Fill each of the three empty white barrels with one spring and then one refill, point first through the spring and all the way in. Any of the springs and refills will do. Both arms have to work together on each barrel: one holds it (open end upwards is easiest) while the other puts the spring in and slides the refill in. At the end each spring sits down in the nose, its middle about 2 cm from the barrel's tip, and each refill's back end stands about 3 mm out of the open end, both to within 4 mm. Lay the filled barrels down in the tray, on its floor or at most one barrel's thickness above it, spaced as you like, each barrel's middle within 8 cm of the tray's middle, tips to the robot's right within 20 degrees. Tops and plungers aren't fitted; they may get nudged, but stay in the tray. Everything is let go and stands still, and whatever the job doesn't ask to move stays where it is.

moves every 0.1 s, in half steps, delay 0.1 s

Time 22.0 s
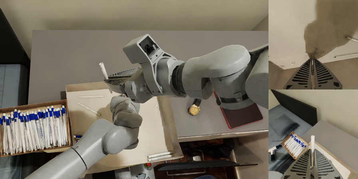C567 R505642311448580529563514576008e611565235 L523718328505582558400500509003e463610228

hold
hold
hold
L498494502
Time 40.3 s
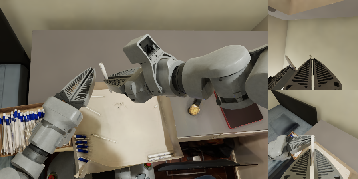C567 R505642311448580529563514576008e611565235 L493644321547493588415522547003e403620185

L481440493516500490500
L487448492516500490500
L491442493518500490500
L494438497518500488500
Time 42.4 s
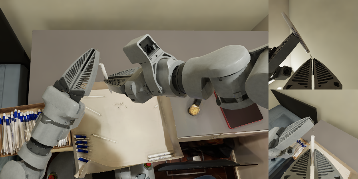C567 R505642311448580529563514576008e611565235 L496620321545459579420522556003e412631190

L503514494
L505516495
L503512494
L503506496
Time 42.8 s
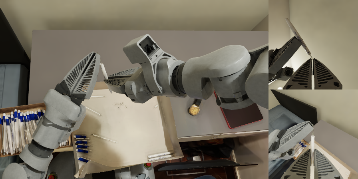C567 R505642311448580529563514576008e611565235 L497622319545459579420522556003e413632189

L502504498
L500506498
L500506498
L502506498
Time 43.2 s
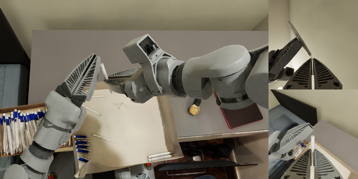C567 R505642311448580529563514576008e611565235 L497623319545459579420522556003e413632189

L502504498
L500504498
L500504498
L500506498
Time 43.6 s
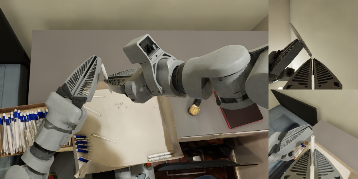C567 R505642311448580529563514576008e611565235 L497624318545459579420521556003e413633189

L502508498
L502508498
L503508496
L503510496
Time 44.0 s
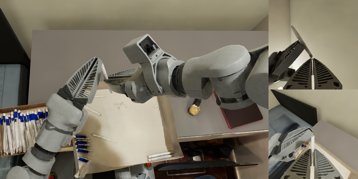C567 R505642311448580529563514576008e611565235 L498625318545459579420521556003e414633189

L500508498
hold
hold
hold
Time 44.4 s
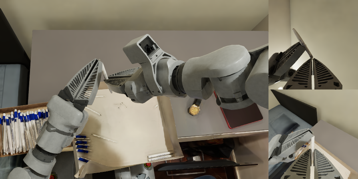C567 R505642311448580529563514576008e611565235 L498626317545459579420522556003e414634189

hold
L500500502500500500514
L500500500500500500506
hold
hold
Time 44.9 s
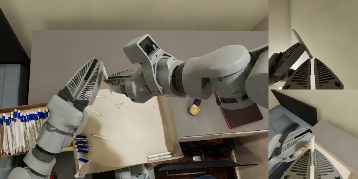C567 R505642311448580529563514576008e611565235 L498626318545459579420522556010e414634189

hold
hold
hold
hold
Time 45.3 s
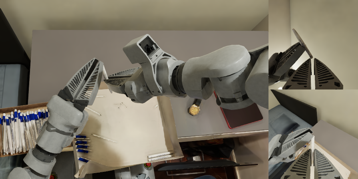C567 R505642311448580529563514576008e611565235 L498626317545459579420522556009e414633188

hold
L486508500499506504500
L472518498497510508500
L463542517497514510500
L469558532496516512500
L476558537496514512500
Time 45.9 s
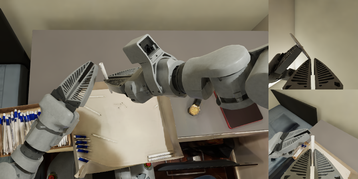C567 R505642311448580529563514576008e611565235 L493634319556463575426518564009e413631190

L493556535494516511500
L505562537492516513500
L508564540490516515500
L504536529495510509500
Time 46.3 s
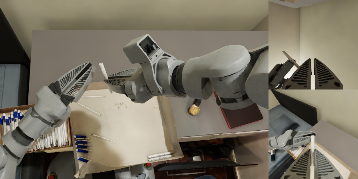C567 R505642311448580529563514576008e611565235 L494647325567473569432514572009e417630196

L510534526492510511506
L525550524490514515506
L525548524489514517505
L534548519489516521500
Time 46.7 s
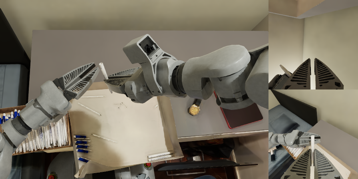C567 R505642311448580529563514576008e611565235 L497657328575484564437513577014e421628203

L540552514487518522500
L531534513489512517500
L536532505489512519500
L545546496486516524500
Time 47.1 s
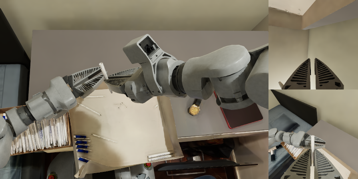C567 R505642311448580529563514576008e611565235 L505667329583500556444511582014e425623210

L530526502491512517500
L531522496491512519500
L543542484486516526500
L527520492491510517500
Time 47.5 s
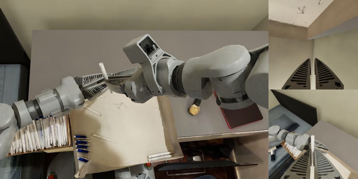C567 R505642311448580529563514576008e611565235 L513676326587519546451510587014e427618214

L526516490491510517500
L539538471486516526500
L542536464486520530500
L540530461487520531500
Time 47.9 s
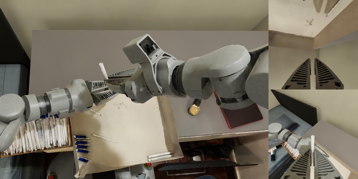C567 R505642311448580529563514576008e611565235 L519684321586537535459510591014e428611217

L533530454489520531500
L528530449491520531500
L516514470495514520500
L509514467495514518500
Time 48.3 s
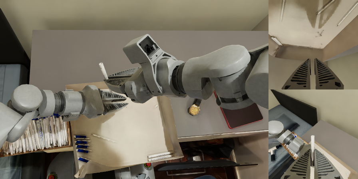C567 R505642311448580529563514576008e611565235 L524690312581554521469509595014e430604221

L505530450495516523500
L506520458497512520500
L498518461499512518500
L483530451499516522500
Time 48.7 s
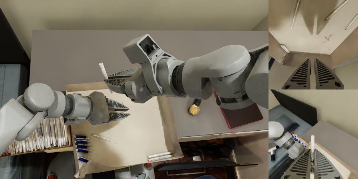C567 R505642311448580529563514576008e611565235 L525697302574566512477508597014e431600222

L484526455499514520500
L480526459503514519500
L472532456505514521500e490472499
L470530457503512519500e490472499
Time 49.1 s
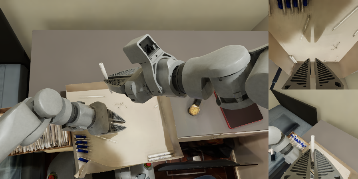C567 R505642311448580529563514576008e611565235 L521705290564577504488505599014e429597222

L479510479504508511500
L480514487505506509500
L480520485503504508500
L482518487503504507500
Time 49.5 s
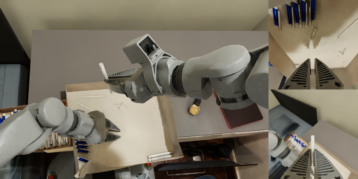C567 R505642311448580529563514576008e611565235 L518709285559581502493502600014e428595222

L483514491503504507500
L487510494501504504500
L488508496501502504500
L492504499
